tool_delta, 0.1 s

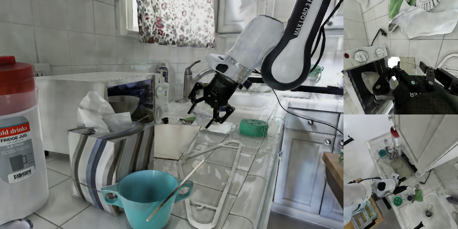R 90 188 709, -47 85 25, 75 53 -40, 66. Camera 257, 0 24 97, 100 -2 0

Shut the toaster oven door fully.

R497496520502499498499
